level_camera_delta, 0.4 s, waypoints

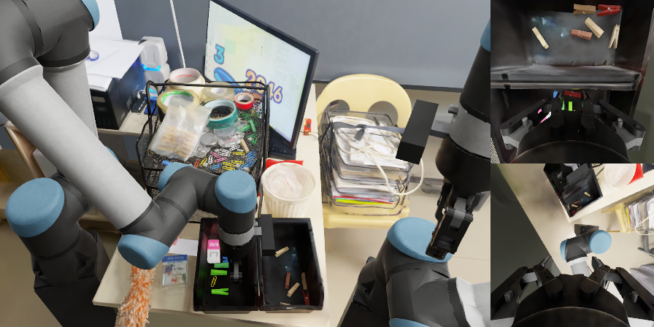R 271 384 294, 8 100 -1, 50 -3 87, 85. L -9 762 449, 0 100 1, 2 1 -100, 36. Camera 794, 1 68 73, 100 -2 0

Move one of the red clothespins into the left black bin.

R500500500 L500496500500500499512
